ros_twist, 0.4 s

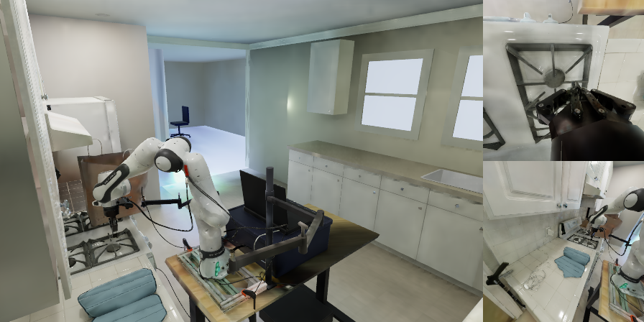R 362 -387 91, 2 12 -99, 5 99 12, 6. Camera 604 1079 887, -57 -77 -28, -80 60 0

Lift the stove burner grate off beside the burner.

twist: {linear: {x: 0.004, y: -0.041, z: -0.023}, angular: {x: -0.14, y: 0.01, z: 0.00}}
gripper: {position: 0.000}
